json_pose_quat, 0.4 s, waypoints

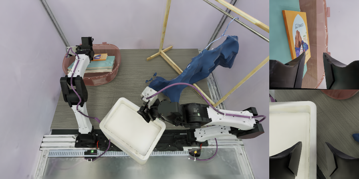R 95 -3 314, 53 74 -41, 82 -57 2, 49. L 578 363 192, 64 52 -56, 68 -6 73, 33. Camera -171 22 956, 49 1 -87, -1 -100 -2
{"right": {"position": [0.095, -0.003, 0.314], "rotation": [0.244, -0.743, -0.392, -0.485], "gripper": 0.049}, "left": {"position": [0.578, 0.363, 0.192], "rotation": [0.093, 0.564, 0.681, 0.458], "gripper": 0.033}}

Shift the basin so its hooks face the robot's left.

{"right": {"position": [0.095, -0.002, 0.313], "rotation": [0.243, -0.743, -0.392, -0.484], "gripper": 0.050}, "left": {"position": [0.553, 0.350, 0.212], "rotation": [0.107, 0.750, 0.481, 0.442], "gripper": 0.034}}
